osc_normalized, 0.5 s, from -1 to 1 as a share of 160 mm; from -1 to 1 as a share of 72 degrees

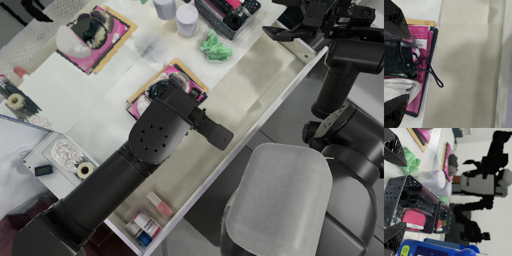R 371 -457 127, 90 33 -28, 35 -94 1, 92. L 358 -64 90, 13 -12 -98, -9 99 -13, 92. Camera 227 43 792, 11 -13 -99, -75 -66 0

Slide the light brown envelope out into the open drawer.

[0.000, 0.000, 0.000, 0.000, 0.000, 0.000, -1.00, -0.083, -0.102, -0.111, 0.087, -0.045, -0.111, -1.00]
